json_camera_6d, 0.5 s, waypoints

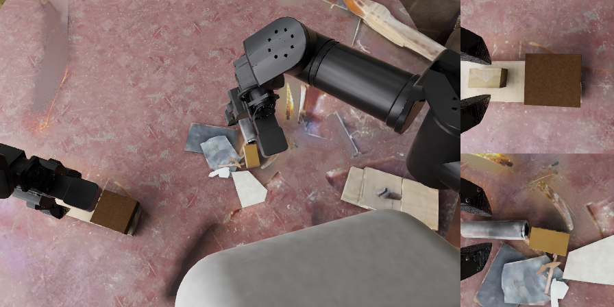R 34 -84 891, -5 18 98, -94 32 -10, 39. L -345 95 812, 0 31 95, -31 90 -29, 43. Camera 854, 0 -31 -95
{"right": {"position": [0.034, -0.084, 0.891], "rotation": [0.329, 0.932, -0.150, -0.943, 0.316, -0.102], "gripper": 0.039}, "left": {"position": [-0.345, 0.095, 0.812], "rotation": [0.949, 0.299, -0.098, -0.315, 0.902, -0.294], "gripper": 0.043}}

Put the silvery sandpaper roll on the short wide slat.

{"right": {"position": [0.034, -0.081, 0.900], "rotation": [0.328, 0.933, -0.152, -0.944, 0.315, -0.102], "gripper": 0.040}, "left": {"position": [-0.346, 0.075, 0.754], "rotation": [0.949, 0.301, -0.093, -0.315, 0.904, -0.291], "gripper": 0.046}}
